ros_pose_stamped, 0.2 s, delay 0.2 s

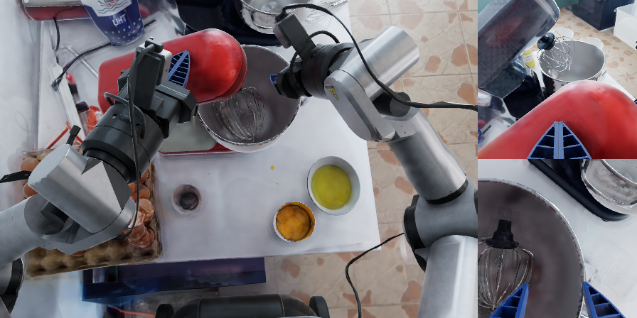R 537 -137 238, 45 28 -84, 54 -84 1, 46. L 498 49 396, 83 -42 -37, -46 -89 0, 0. Camera 188 -21 1005, 22 -1 -98, -7 -100 0
right_pose: {position: {x: 0.5372, y: -0.1375, z: 0.2380}, orientation: {x: -0.921, y: -0.272, z: -0.269, w: 0.075}}
right_gripper: {position: 0.0463}
left_pose: {position: {x: 0.4976, y: 0.0486, z: 0.3958}, orientation: {x: 0.804, y: -0.196, z: 0.545, w: 0.131}}
left_gripper: {position: 0.0000}

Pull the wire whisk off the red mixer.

right_pose: {position: {x: 0.5382, y: -0.1559, z: 0.2377}, orientation: {x: -0.927, y: -0.275, z: -0.246, w: 0.069}}
right_gripper: {position: 0.0404}
left_pose: {position: {x: 0.4955, y: 0.0470, z: 0.3900}, orientation: {x: 0.809, y: -0.198, z: 0.538, w: 0.134}}
